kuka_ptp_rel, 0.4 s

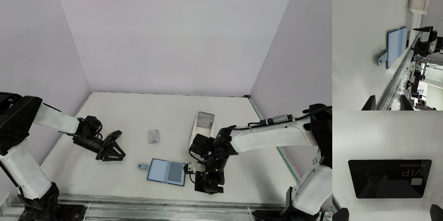R joints 60 98 55 -48 0 -21, 138 -163 29, -1 -1 -100, 99 -17 -1, 93. L joints -10 98 39 -27 62 -6, 214 208 66, -14 -87 -47, -7 -46 88, 29. Camera -183 19 664, 76 0 -65, 2 -100 2

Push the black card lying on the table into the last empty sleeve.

R: PTP_REL {A1 -0.01, A2 0.75, A3 -0.88, A4 1.72, A5 0.00, A6 -0.01}
R: GRIP(94.0)
L: GRIP(29.7)
